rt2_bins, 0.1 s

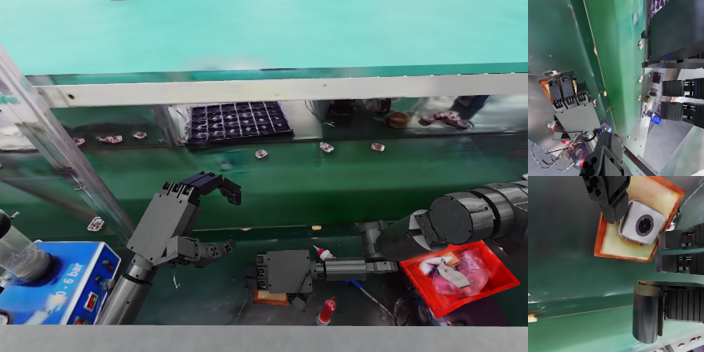R 312 -22 40, 27 4 -96, -44 -88 -16, 52, tips -59 -62 139, -75 -125 141, -48 -139 137, -6 -90 65. L 316 78 329, 12 -70 -70, 99 2 15, 70, tips -58 72 136, -71 149 129, -49 175 130, -11 105 32. Base. Camera 59 2 755, 66 1 -75, 0 -100 0

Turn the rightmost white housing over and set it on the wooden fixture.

0 128 128 129 128 128 128 103 128 129 129 128 127 128 127 127 128 128 128 128 128 128 128 128 128 128 111 128 128 128 128 128 128 128 128 128 128 128 128 128 128 128
